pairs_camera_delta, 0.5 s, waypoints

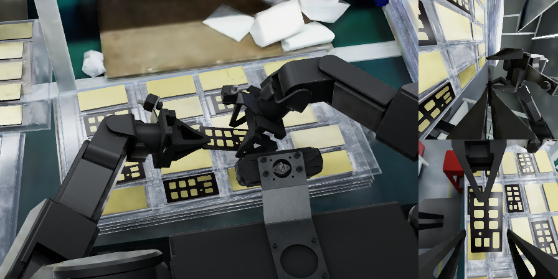R 56 -3 1363, -58 57 58, -13 -77 63, 75. L -10 2 1344, 95 3 31, 26 -65 -72, 4. Camera 1170, 0 -62 -78

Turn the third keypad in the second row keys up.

R: position x=-3 y=-2 z=-3 rotation rx=-0.2 ry=-1.2 rz=+0.8 grip=-28 | L: position x=+0 y=+0 z=+0 rotation rx=+0.0 ry=+0.1 rz=+0.1 grip=-4
